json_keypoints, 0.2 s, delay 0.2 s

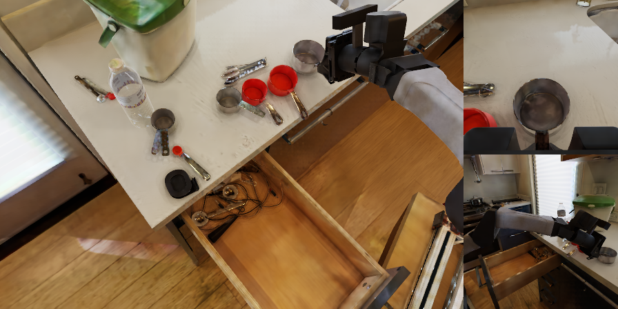R 625 -287 46, 82 -19 -55, -24 -97 -2, 15. Camera 370 238 615, 34 -30 -89, -64 -77 1
{"arm": {"points": [526.8, -264.3, 111.3, 628.8, -270.6, 46.1, 620.4, -304.1, 45.4]}}

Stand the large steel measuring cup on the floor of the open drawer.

{"arm": {"points": [523.4, -262.7, 148.8, 626.7, -277.9, 88.8, 621.8, -297.3, 88.7]}}
